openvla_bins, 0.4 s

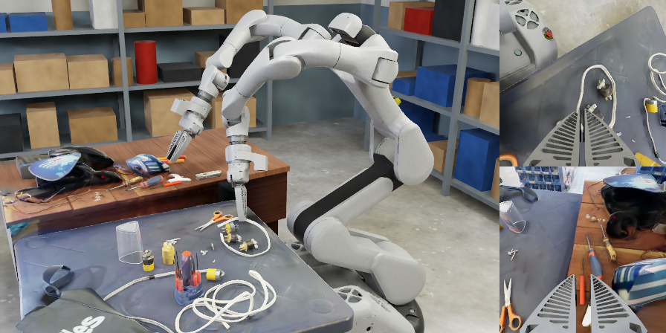R -286 -35 2081, -47 88 -2, -55 -28 78, 24. L -25 167 1859, 5 99 -9, -22 -8 -97, 5. Camera 864, 0 -94 -34

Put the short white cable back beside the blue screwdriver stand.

128 128 128 128 128 128 54 128 120 115 128 128 128 0
